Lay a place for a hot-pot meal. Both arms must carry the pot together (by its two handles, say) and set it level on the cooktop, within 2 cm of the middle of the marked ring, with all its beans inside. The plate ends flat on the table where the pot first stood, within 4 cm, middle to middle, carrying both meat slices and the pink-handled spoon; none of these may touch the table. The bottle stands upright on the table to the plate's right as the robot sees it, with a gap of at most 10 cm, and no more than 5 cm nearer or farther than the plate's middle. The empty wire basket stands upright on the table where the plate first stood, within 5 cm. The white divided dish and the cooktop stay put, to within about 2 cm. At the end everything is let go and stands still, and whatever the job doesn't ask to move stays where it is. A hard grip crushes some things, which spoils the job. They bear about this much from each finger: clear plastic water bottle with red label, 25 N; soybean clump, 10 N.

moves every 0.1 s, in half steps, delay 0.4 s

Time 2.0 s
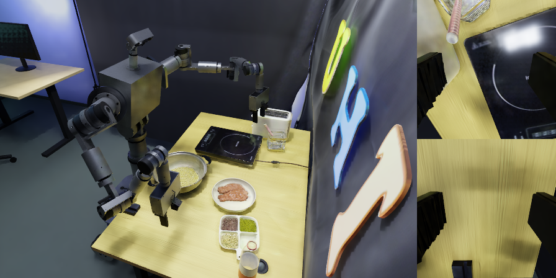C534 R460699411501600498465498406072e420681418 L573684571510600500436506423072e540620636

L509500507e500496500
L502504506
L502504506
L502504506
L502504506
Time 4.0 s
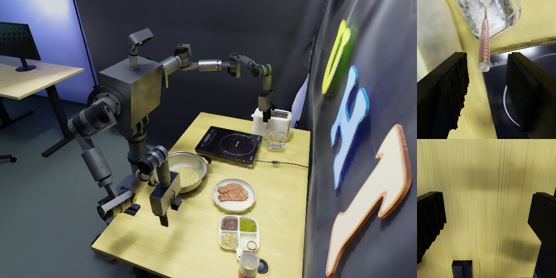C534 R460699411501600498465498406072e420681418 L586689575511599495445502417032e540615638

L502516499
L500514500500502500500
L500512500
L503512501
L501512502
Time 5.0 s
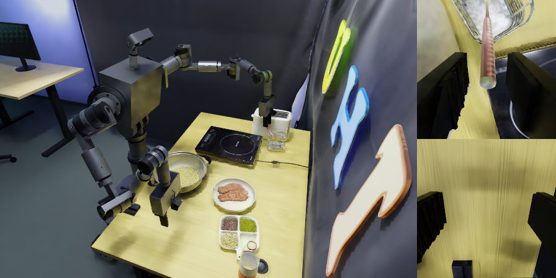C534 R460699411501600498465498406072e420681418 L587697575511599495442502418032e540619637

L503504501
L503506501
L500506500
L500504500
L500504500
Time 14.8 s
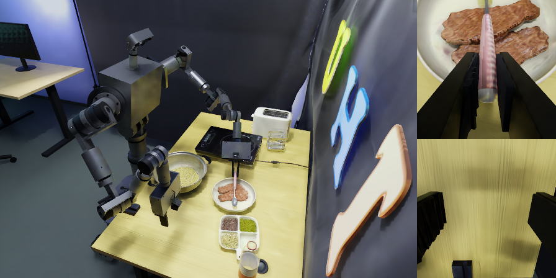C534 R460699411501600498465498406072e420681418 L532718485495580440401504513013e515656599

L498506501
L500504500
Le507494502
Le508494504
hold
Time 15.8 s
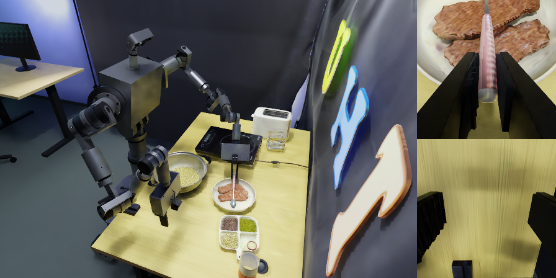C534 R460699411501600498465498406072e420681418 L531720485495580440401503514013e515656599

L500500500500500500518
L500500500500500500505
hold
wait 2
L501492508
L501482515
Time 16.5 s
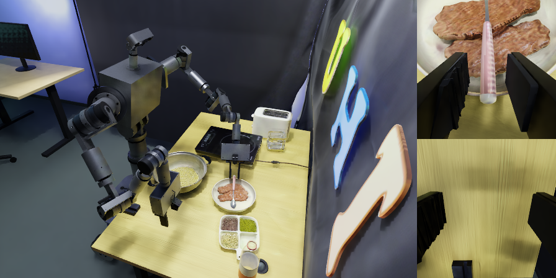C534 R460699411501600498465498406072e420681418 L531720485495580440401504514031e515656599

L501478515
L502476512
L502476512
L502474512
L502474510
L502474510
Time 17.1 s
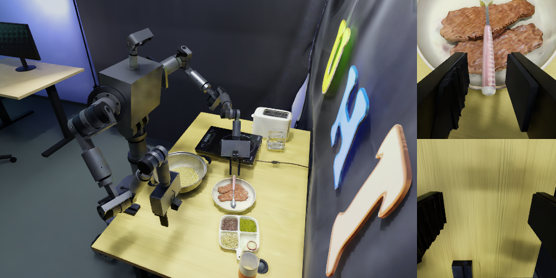C534 R460699411501600498465498406072e420681418 L531716487495580440401504514031e518655602

L502478510
L501476504
L502472499
L502472499
L500472500
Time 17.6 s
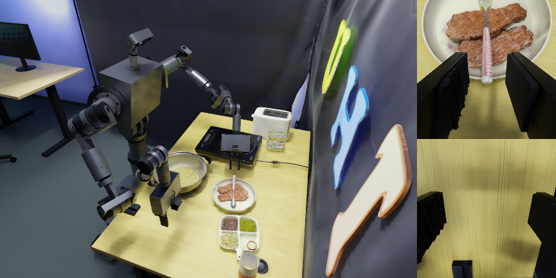C534 R460699411501600498465498406072e420681418 L531710491495580440401503514031e521654605

L500472500
L502472499
L502484499
L500496500
hold
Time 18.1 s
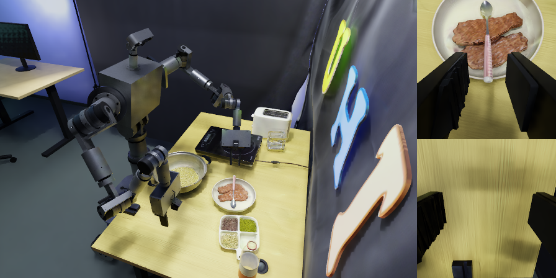C534 R460699411501600498465498406072e420681418 L531703491495580440401504513031e522651606

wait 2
L495500498e499498498
L482496496503498503500e499492492
L464494494507496508500e501484485
L446492492511494511500e500474477
L433492497515492512500e498468473
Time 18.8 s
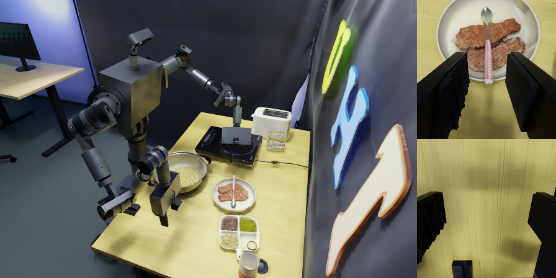C534 R460699411501600498465498406072e420681418 L531700491495580440401504513031e523649605

L426492502517490511500e497462469
L424496507521488509500e496456465
L428500518524484508500e492450462
L431502528527482505500e490448463
L439506536529480502500e485446461
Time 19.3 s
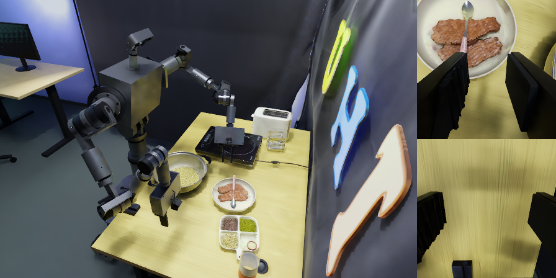C534 R460699411501600498465498406072e420681418 L519698491491585448400493506031e523643600

L450510544529476498500e485446465
L465510549530472493500e483448466
L476510551527472492500e482450468
L487508552524472489500e482454475
L498506552522472485500e483458477
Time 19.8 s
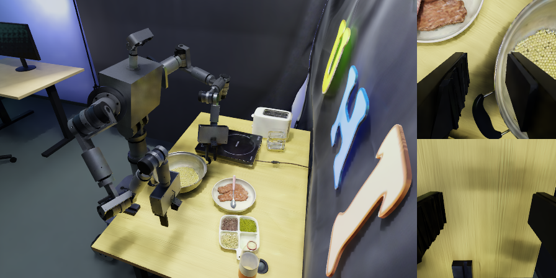C534 R460699411501600498465498406072e420681418 L500700498493595470402487484031e521630591

L502504546519476487500e482462481
L505502537513480489500e486470486
L506500528509486490500e489480489
L504498516506492493500e493488492
L502500506e497496497
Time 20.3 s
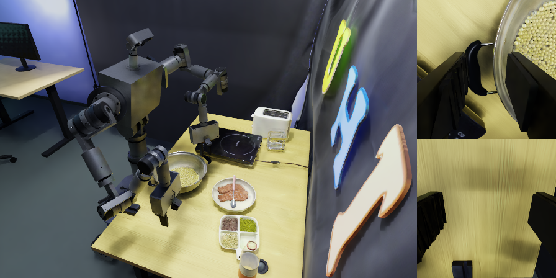C534 R460699411501600498465498406072e420681418 L495703513506600493410503456031e516618583

hold
hold
hold
hold
R501500497e497500499
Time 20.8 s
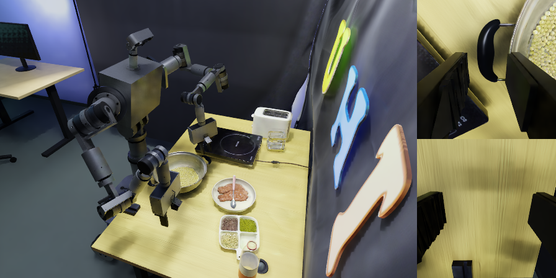C534 R460699411501600498465498406072e419681417 L496703518512599501415511448031e514614581

R500506489497494499500e488502492
R499512481496488495500e473504484
R498518473495486493500e459504477
R498522467495482491500e446502469
R498524465495478491500e437498464
R496522467495474491500e430492460
R494522472496472489500e422488457
R493520481498470488500e416480457
R490516491502470489500e413472456
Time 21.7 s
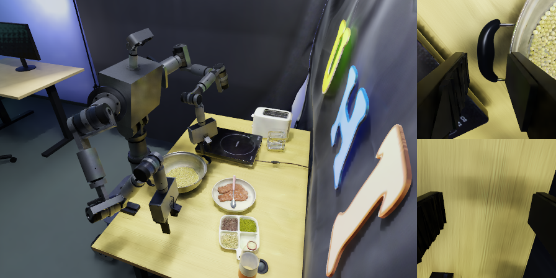C534 R461703404508600495478496403072e409681412 L496703518512599501415511448031e514614581

R490512502506470487500e414464457
R485508510508470488500e412456458
R482500521511472489500e417448460
R484494525512478487500e422440463
R482490532517480487500e425436466
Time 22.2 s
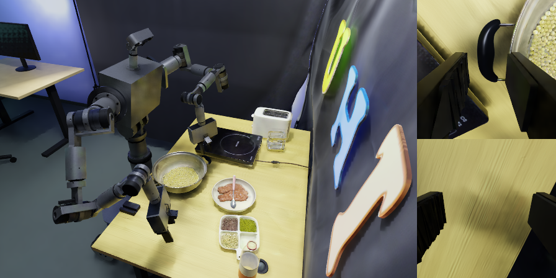C534 R461708400523597498506497400072e387676401 L496703518512599501415511448031e514614581

R480484539518482491500e438434470
R485478540520486490500e449432472
R487478539521490492500e456434478
R489478534517494494500e465438481
R493476526515498494500e471444485
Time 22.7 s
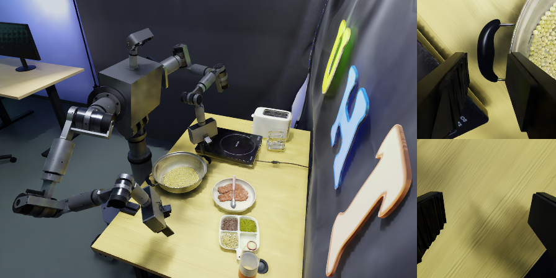C534 R458706408534592517529507405072e367662391 L496703518512599501415511448031e514614581

R496478523516500496500e478450487
R496484517512500498500e486460490
R498488511507500497500e489472493
R500494504e494484496
Re497494499
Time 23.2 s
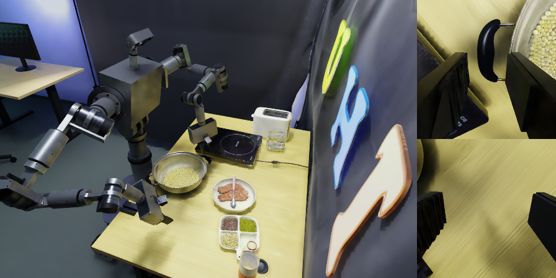C534 R457699416540585534536519409072e356646386 L496703518512599501415511448031e514614581

hold
hold
hold
hold
R499498496e499494498
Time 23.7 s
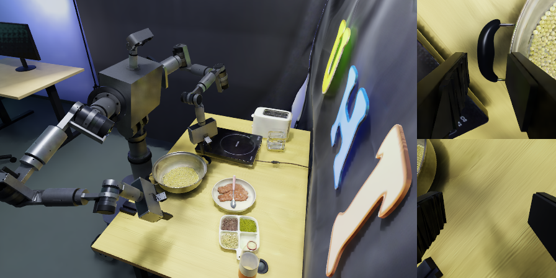C534 R456697419541582539537524410072e354639384 L496703518512599501415511448031e514614581

R493494488494494500500e499478492
R487490477485486501500e503454484
R484486470478480499500e507432478
R482482468473472502500e514414475
R482480475472462504500e529402474
R488482485472454504500e546394474
R490488502472448506500e563394479
R492494520476440509500e583398482
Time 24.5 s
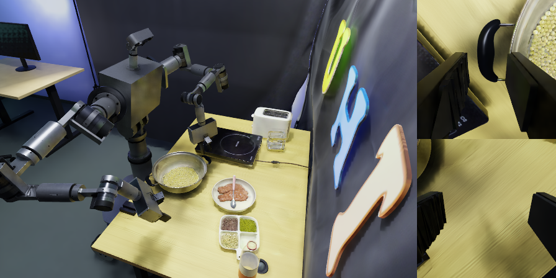C534 R454694414537587533548512413072e356628381 L496703518512599501415511448031e514614581

R492504541483434511500e600412488
R491518563490430512500e616430495
R481530582499430513500e624452501
R472536598507430512500e626478506
R464542609514432514500e628500510
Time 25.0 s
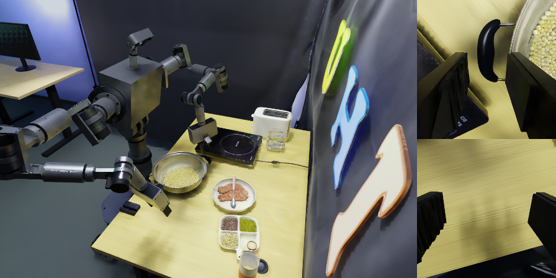C534 R452690414519595525585497447072e372602375 L496703518512599501415511448031e514614581

R455542615518438515500e623524514
R444540615525446514500e604540517
R441532610526452512500e590548518
R443524598525462510500e573550518
R449516581523470511500e555548516
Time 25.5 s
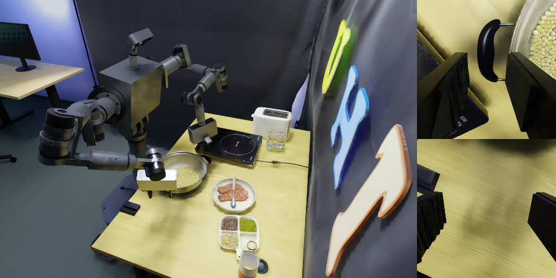C534 R446698440490594532599507511072e404594376 L496703518512599501415511448031e514614581

R462508559517480506500e536538512
R478504534510490503500e519522506
R492502512e508508504
hold
hold
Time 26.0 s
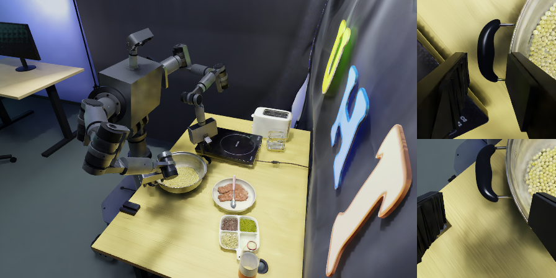C534 R432704466467583545587508549072e424605380 L496703518512599501415511448031e514614581

hold
hold
R494508507500500500460 L500512500
R488516513500500500460 L504522500
R486516514501500502485 L505522502500502500500
R487514511 L503520503
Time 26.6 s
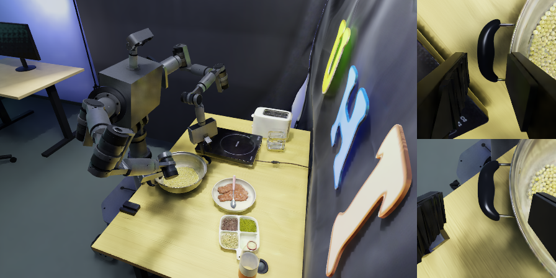C534 R430704469465582546585507552072e426607381 L496703518512599501415511448031e514614581

R488514509 L503520503
R493514509 L503518501
R495512508 L503516501
R492510507e514494508 L503514501
R492510507500502500500e514492508 L501514502
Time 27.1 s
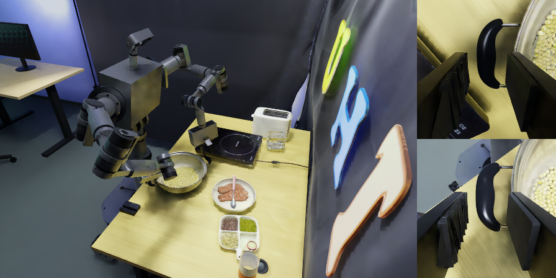C534 R428708472465581547585507552033e429609382 L496707518513599501415511449031e514616581

R493510505 L501512502
R495508504 L503510501
R495508504 L503510501
R497506503 L500510500
R497506503 L500508500
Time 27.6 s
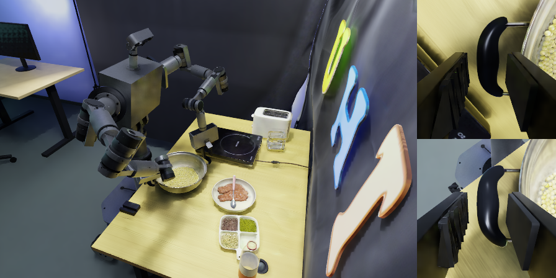C534 R425711474465581547585507551033e431610384 L497711519513599501415511449031e514618581

R497506503 L500506500
R495504504 L501506502
R497504503 L503506501
R499504503e511492507 L502506499
R497504503e512492508 L500506500
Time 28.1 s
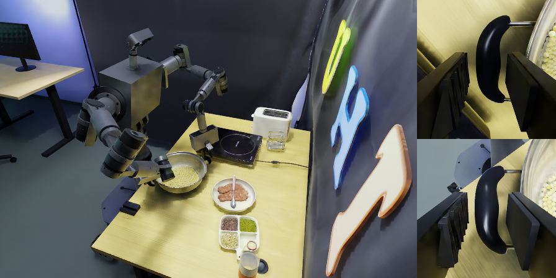C534 R425713475465581547585507552033e433611384 L497714519513599501415511449031e514620581

R496504501 L500506500
R498504501 L500504500
R498504501 L501504502
R499504503 L501504502
R497504503 L500504500
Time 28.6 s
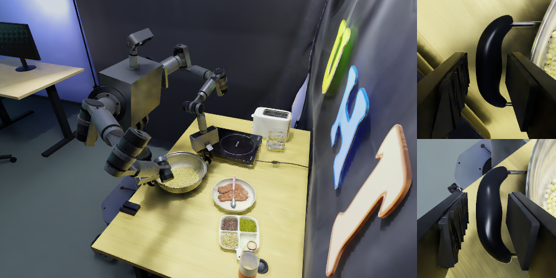C534 R424714476465581547586507551033e434611386 L498715519513599501415511449031e514621581

R496504501 L500506500
R498504501 L500506500
R499504503e509494507 L502504499
Re511492507 L503504501
L501502502
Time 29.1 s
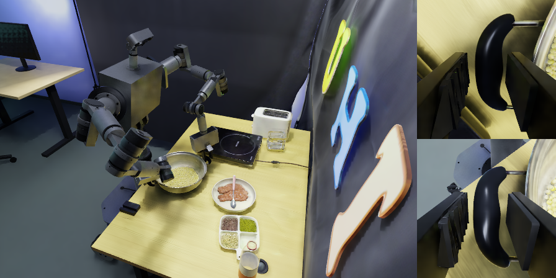C534 R424715477465581547585507552033e435611386 L498716519513599501415511449031e514621581

hold
hold
hold
R498500501500500500467 L500500500500502500469
R498500501500500500467 L500500500500502500469
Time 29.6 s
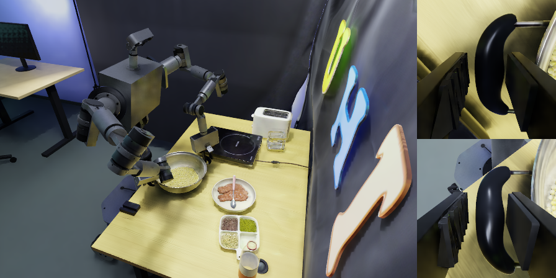C534 R423716477465581547586507551033e436611387 L498717519513599501415511449031e514622581

R500500500500500500479 L500500500500500500479
R500500500500500500479 L500500500500502500479
R500500500500500500479 L500500500500502500479
R503488501 L501488502
R503476503 L503476503
R506472504 L503474503
R505474502 L505472502
R505474502 L505472502
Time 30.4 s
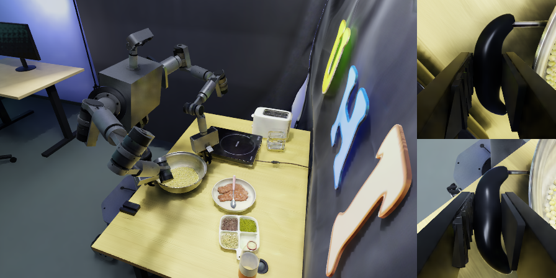C534 R423716477465581547586507551022e436611387 L498717518513599500415511449022e514622581

R505484502 L503484501
R503484503 L503484501
R503476503e501476504 L503476503
R506472504e500472504 L505472502
R508472504 L505472502
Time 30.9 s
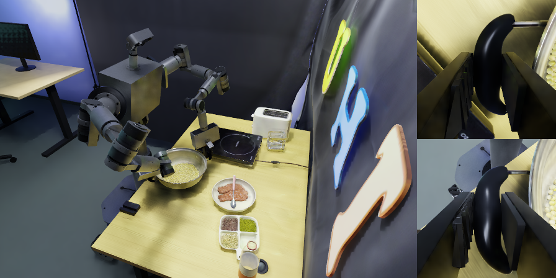C534 R424709478465581547586507551022e435607387 L499711519512599500415511449022e516618583

R505474502 L505472502
R503484501 L503484501
R503494501 L500496500
hold
hold
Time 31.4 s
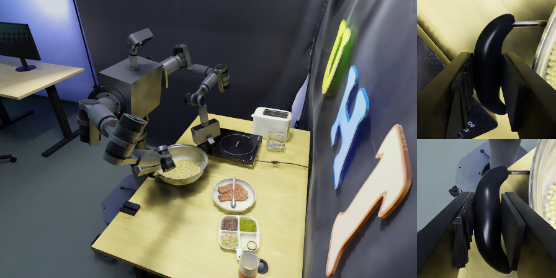C534 R425703478465581547586507551022e435602387 L500704520512599501415511449022e517615584

hold
R506498511500504500490 L510496503500504500490
R512494521500506500490 L521494505500506500490
R515494522500506500490 L524494508500506500490
R515494522500506500490 L524494506500506500490
R511494519 L521494505500506500490
R511496519500506500490 L521494505500506500490
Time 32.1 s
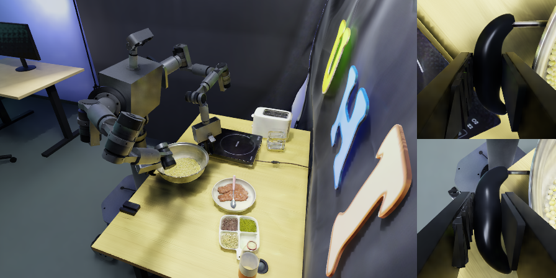C534 R426701480466581547586507550022e435601387 L501703521512599500414511450022e518614585

R515496522500508500490 L521496505500508500490
R515496522500506500490e520488520 L523496504500508500490
R513496523500506500490e521486522 L523496504500506500490
R508496516 L517496504500504500490
R511496517500504500490 L516498503500506500490
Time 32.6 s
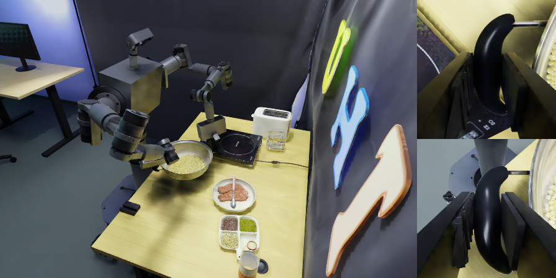C534 R430700486469581550589507545022e439601390 L507701522513599500411511455022e521613588

R513498523500508500490 L520498503500508500490
R513498523500508500490 L523498504500508500490
R513498523498506501490 L522498502500508500490
R507498514 L513498501
R507498514500504500490 L511498502500504500490
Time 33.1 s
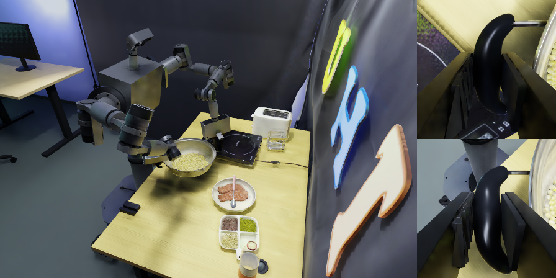C534 R434698492472581551592507540022e443599394 L513700523513599499409511461022e523612591

R512500521500508500490 L518498502500506500490
R513500523500508500490 L520500503500508500490
R511498524500506500490 L520500501500506500490
R511500524500506500490 L520500501500506500490
R513500523500508500490 L520500501500508500490
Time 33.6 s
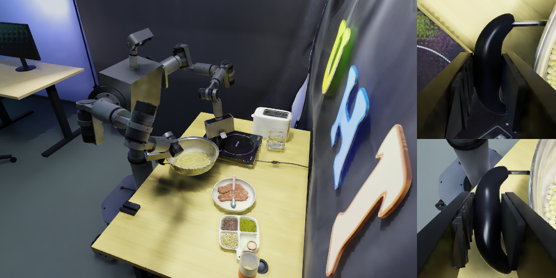C534 R437698497474581552594507534022e447598398 L517700524513599498406511467022e525612593

R513500523500508500490 L520500501500508500490
R512500521500506500490 L518500502500506500490
R512500521500506500490e516486526 L518500502500506500490
R514500525500508500490e517484528 L520500501500508500490
R513502523498508501490 L520500501500508500490
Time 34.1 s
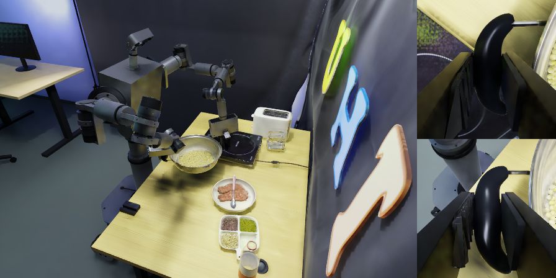C534 R440698504478581554596507527022e451598403 L523700525512599497404511474022e526613595

R512500521500506500490 L517500500500506500490
R512500521500506500490 L517500500500506500490
R515500522500508500490 L518500502500506500490
R514500525500508500490 L518500502500506500490
R513500523500506500490 L517500500500508500490
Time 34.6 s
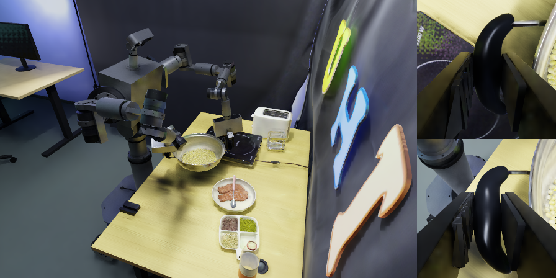C534 R444698510482581556598507520022e455595410 L528700525512599497402511481022e527613597

R507500512 L511500500
R509500514500504500490 L511500500500504500490
R514500520500508500490 L515500501500506500490
R513500523500506500490 L516500503500506500490
R515500522500506500490 L516500503498506501490
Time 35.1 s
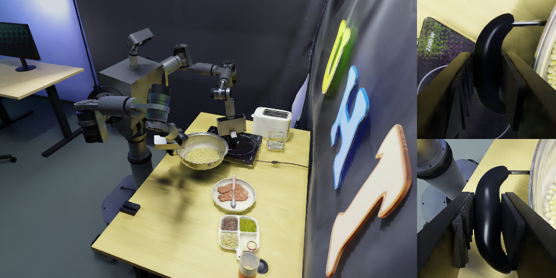C534 R447698516486581557599507514022e458594416 L532700525512599496401512487022e528613598

R510500515 L511500502
R508500516500504500490 L513500501500504500490
R514500520500506500490 L515500501500506500490
R517500522500506500490 L515498501500506500490
R515500522500506500490 L518500502500506500490
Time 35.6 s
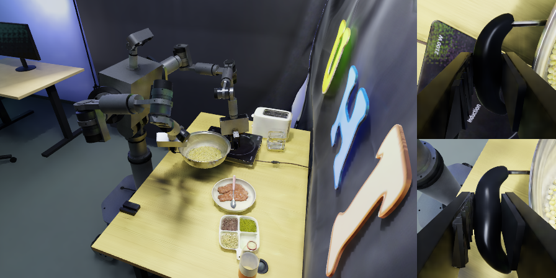C534 R451698521489581558599508508022e461593421 L536700526512599495401511493022e529614600

R511500517500504500490 L513500501
R511500517498504501490 L511500502500504500490
R516500520499506498490 L513500501500506500490
R517500522499506498490 L516500503
R515500522500506500490 L518498502500504500490
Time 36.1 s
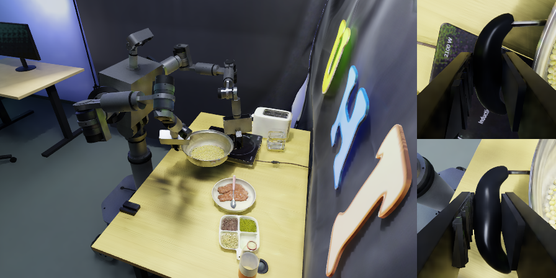C534 R454698526492581558600508503022e462591427 L539700526511599495401511498022e529614600

R513500519500506500490 L513498501500504500490
R513500519500506500490 L511500502500504500490
R517500522 L516500503500504500490
R517500522500506500490 L516500503500504500490
R517500522500508500490 L516500503498504501490
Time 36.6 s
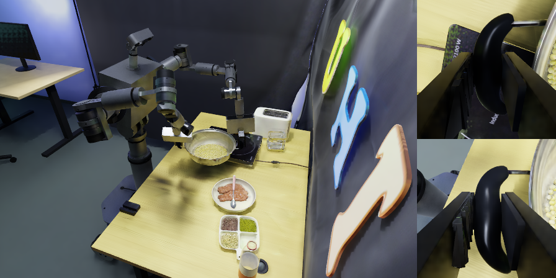C534 R458698531495581558600507498022e464589434 L543700527511599494401511504022e530614601

R513500519 L513500501498504501490
R516500520500506500490 L514500503500504500490
R518500521500508500490 L514500503500504500490
R516502520500506500490 L513500501500506500490
R517500522500506500490 L513500501
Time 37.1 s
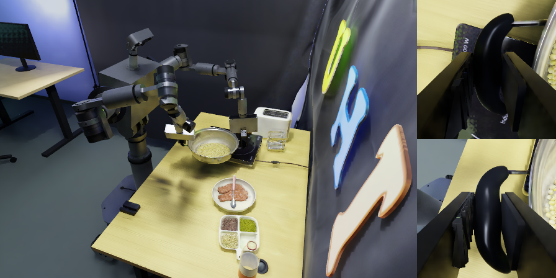C534 R463698537499581558599507492022e465588441 L547700528511599493401511510022e530615602

R516500520 L514500503500504500490
R514500520500506500490 L514500503500504500490
R517500522500508500490 L513500501500504500490
R517500522500506500490 L513500501500504500490
R518500521500506500490 L514500503498504501490
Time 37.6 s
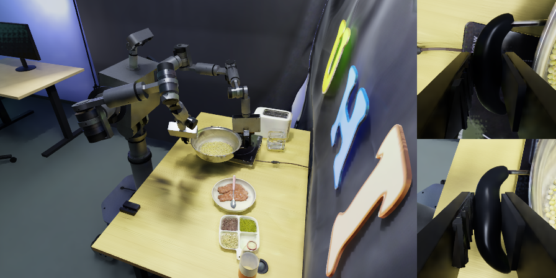C534 R467698543502581558599507486022e465587447 L551700528510599493402511516022e531615603

R515500518 L513500501498504501490
R514500520500506500490 L514500503500504500490
R517500522500508500490 L511500502500504500490
R517502522500506500490 L511500502500504500490
R518502521500506500490 L514500503500504500490
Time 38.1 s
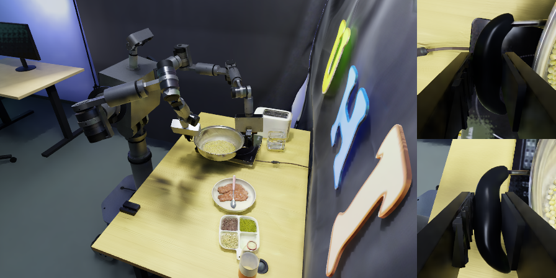C534 R472698548505581558598507481022e465587453 L555700529510599492403511522022e531616603

R516500520 L513500501500504500490
R516500520500506500490 L511500502500504500490
R518500521500508500490 L511500502500504500490
R517502522 L513500501500504500490
R517500522500506500490 L513500501498504501490
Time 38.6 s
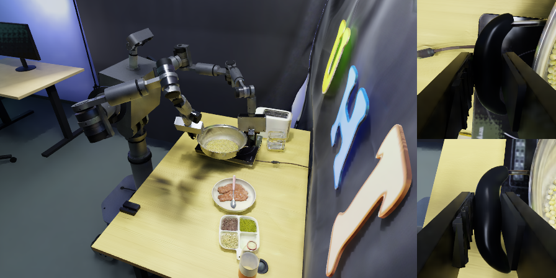C534 R477698554509581557597507475022e465587459 L559700530509599492404511527022e531616603

R518500519500506500490 L511500502498504501490
R518500519500506500490 L510500503500504500490
R517500522500506500490 L512500504500504500490
R518502521500506500490 L512502504500504500490
R518502521500506500490 L513500501500504500490
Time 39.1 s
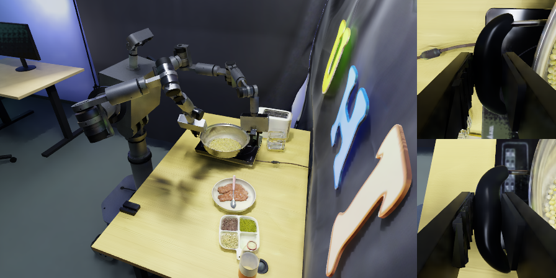C534 R482698559512582557595507469022e465588465 L562700531509599491406511533022e531617603

R516500520500506500490 L511500502500504500490
R518500519502506499490 L511500502500504500490
R518502521500506500490 L511500502500504500490
R518502521500506500490 L512500504500504500490
R518500521500506500490 L511502502498504501490
